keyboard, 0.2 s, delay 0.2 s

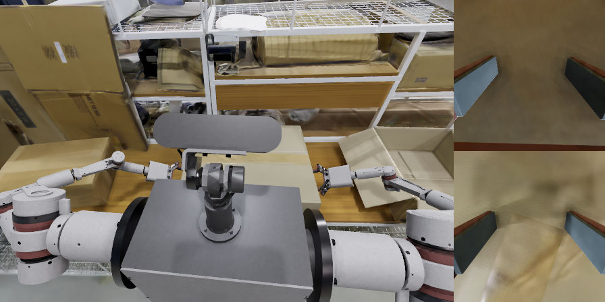R 326 853 657, -85 47 23, -6 34 -94, 75. L -204 850 684, 87 48 13, 5 -34 94, 73. Base. Head 0 47. Camera 981, -2 70 71, 100 3 0

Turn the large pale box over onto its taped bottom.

R> f1 x3 L> a1 f2 s2 x1
